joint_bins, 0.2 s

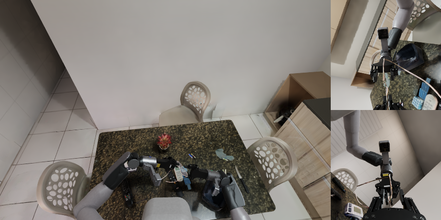R joints -1 37 -7 -97 37 -59 62, 340 -104 304, 8 92 39, 54 -37 76, 35. L joints -51 42 51 -106 -7 -17 -53, 379 -65 289, 3 -92 -39, -45 33 -83, 4. Camera -45 23 1224, 68 -3 -73, -5 -100 0

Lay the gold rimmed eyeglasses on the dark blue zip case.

130 127 126 129 129 128 129 0 128 128 128 128 128 128 128 0
